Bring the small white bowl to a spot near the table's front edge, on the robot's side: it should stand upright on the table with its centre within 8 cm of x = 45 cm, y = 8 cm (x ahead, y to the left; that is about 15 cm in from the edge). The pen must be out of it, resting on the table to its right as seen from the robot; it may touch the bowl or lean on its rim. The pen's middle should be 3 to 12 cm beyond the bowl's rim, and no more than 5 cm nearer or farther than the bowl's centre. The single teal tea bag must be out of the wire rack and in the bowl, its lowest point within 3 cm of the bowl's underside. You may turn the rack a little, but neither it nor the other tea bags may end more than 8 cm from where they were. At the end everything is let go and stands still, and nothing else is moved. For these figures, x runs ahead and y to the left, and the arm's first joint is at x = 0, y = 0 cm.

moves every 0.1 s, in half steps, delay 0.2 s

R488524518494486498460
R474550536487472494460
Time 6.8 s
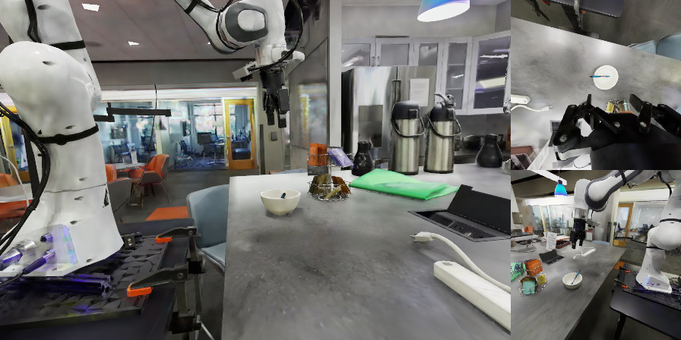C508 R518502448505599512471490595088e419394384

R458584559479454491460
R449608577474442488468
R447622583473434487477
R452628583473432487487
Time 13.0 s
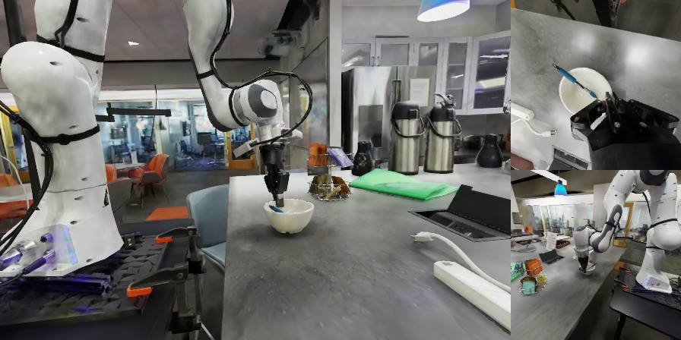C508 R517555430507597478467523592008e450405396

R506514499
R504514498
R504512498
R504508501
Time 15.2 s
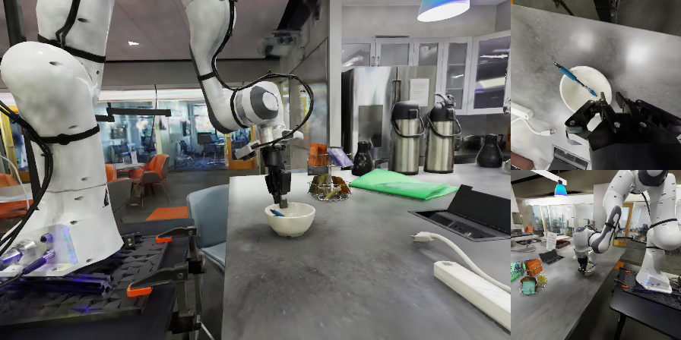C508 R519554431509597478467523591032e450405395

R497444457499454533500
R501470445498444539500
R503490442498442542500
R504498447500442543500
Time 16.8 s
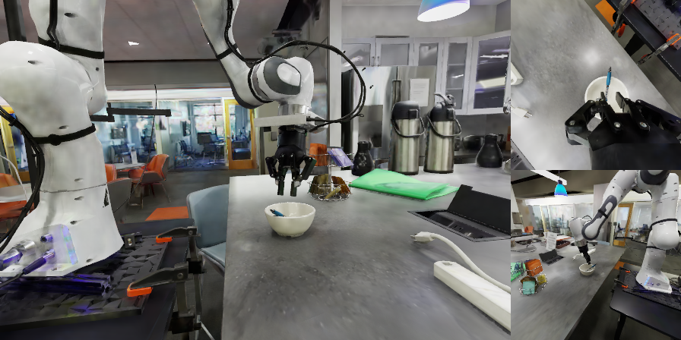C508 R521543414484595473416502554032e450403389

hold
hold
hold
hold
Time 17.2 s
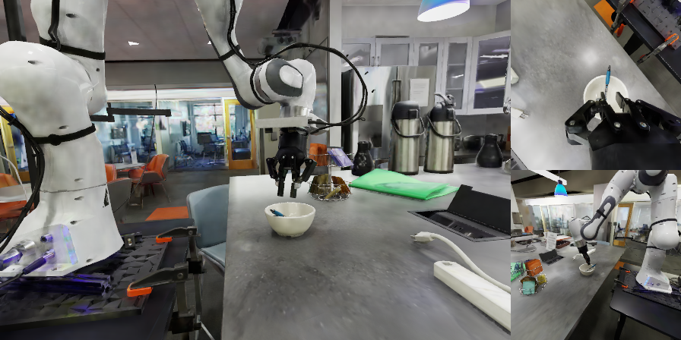C508 R521544414483595473416500554032e451404389

R496520492
R492542487500504500500
R489564481501506498500
R488580478501508498500
R491578477501508496500
R494568479499508494500
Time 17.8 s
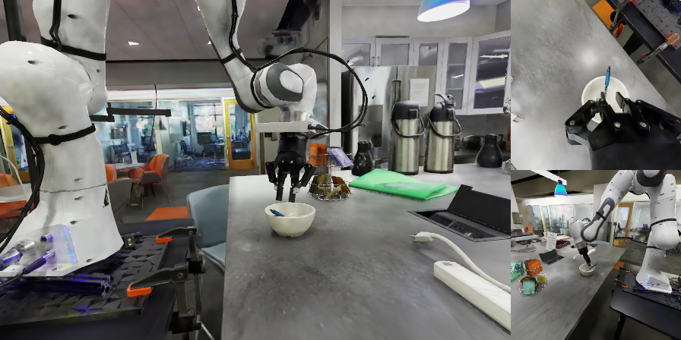C508 R519549413481595474416498555032e454406389

R500546486497506493500
R503526488498504492500
R507512490497502491500
R507506490497502491500
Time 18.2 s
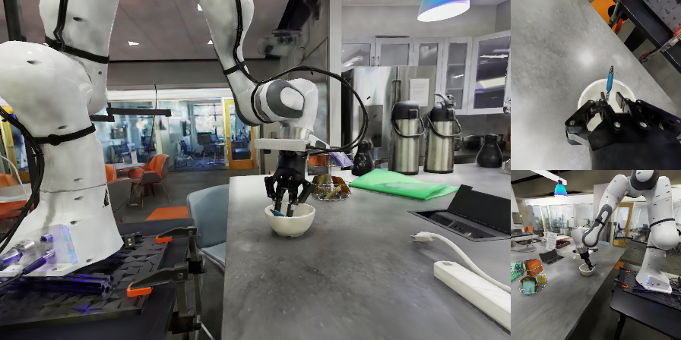C508 R518557412479595476418496557032e458409390

R507502490497502491468
R507500493497502491468
R503500492497502493471
R499498494498500496480
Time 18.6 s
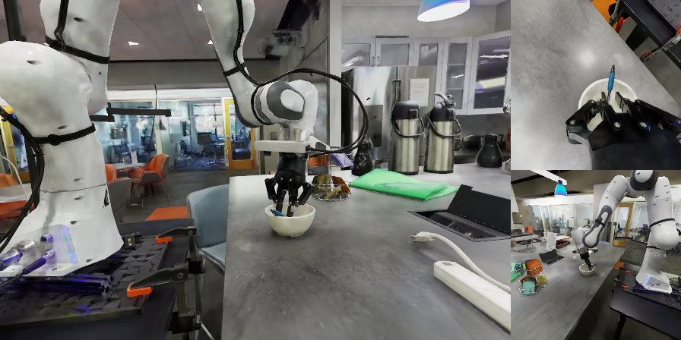C508 R519558411480595475418498558019e459409390

R498498496499500497489
R498498496499500497491
R498498496499500497491
R498498496499500497491
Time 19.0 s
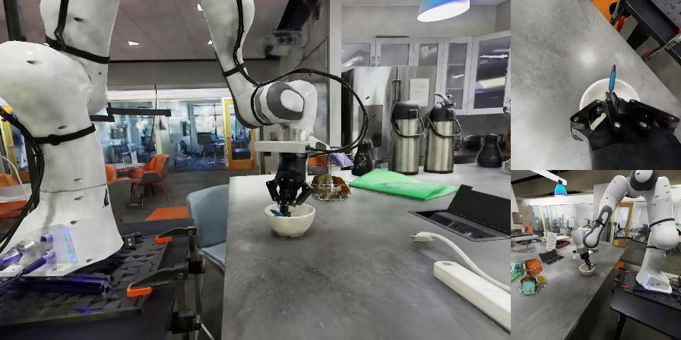C508 R519558411481595475418499558009e459409390

R498498496
R497498498
R497498498
R497498498
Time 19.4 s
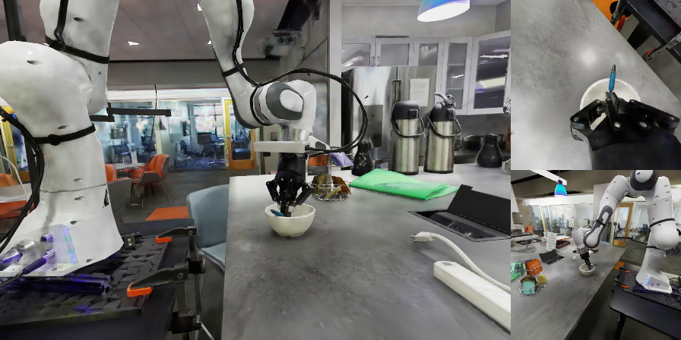C508 R519558411482595475418500558009e458409390

hold
hold
hold
hold
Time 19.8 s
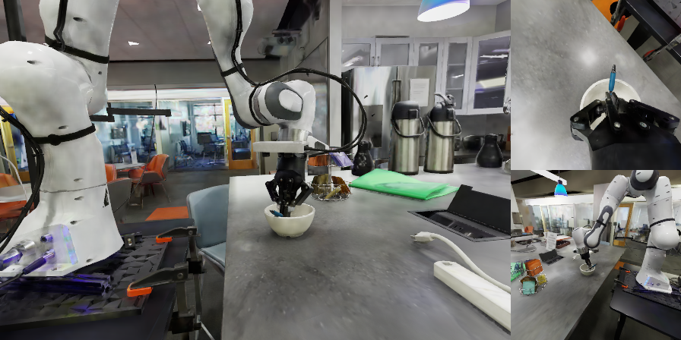C508 R519558410482595475418500558009e457408389

hold
R502486501507502493491
R503474499517506485491
R502450497532512473491
R498430492547516466491
R499414476554520459491
R499406458553522456491
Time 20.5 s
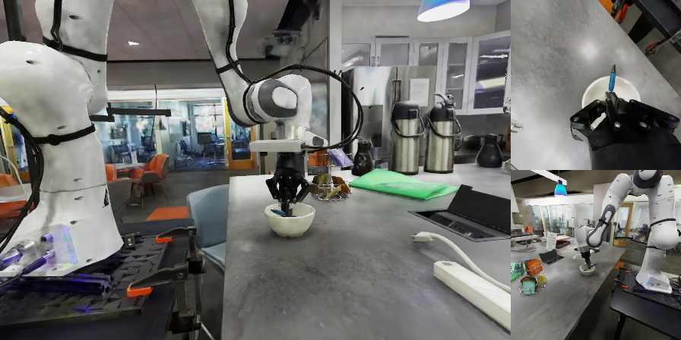C508 R521555412492599487422502562009e451404387

R511426411539530463491
R524448374523536472491
R538482352510540485491
R546508348506540492491
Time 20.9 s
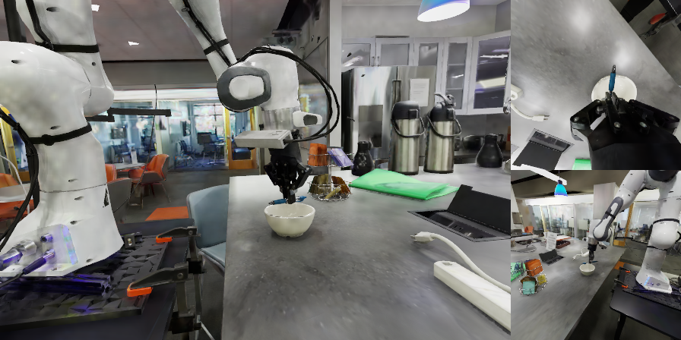C508 R523544403511599510433500574009e439398382

R542548383502532497491
R535582418503522499491
R528610461502510501491
R525628488
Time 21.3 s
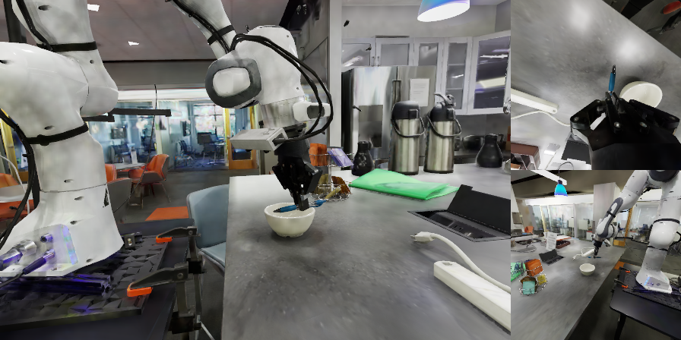C508 R527545382517598508449502586009e440399378

R526614501
R526594505
R527570503
R527554503
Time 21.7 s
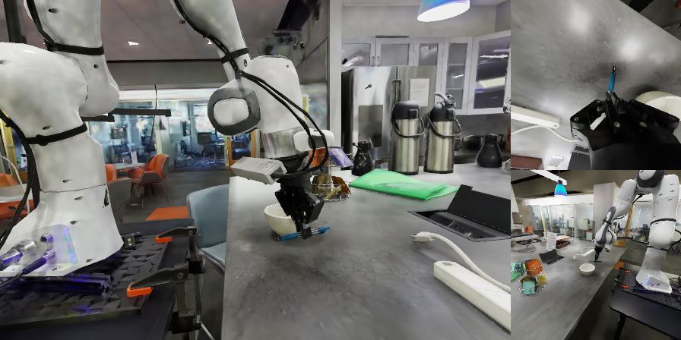C508 R527559380516598507451502587009e452404376

R525536502
R522526503
R519518503
R519514503
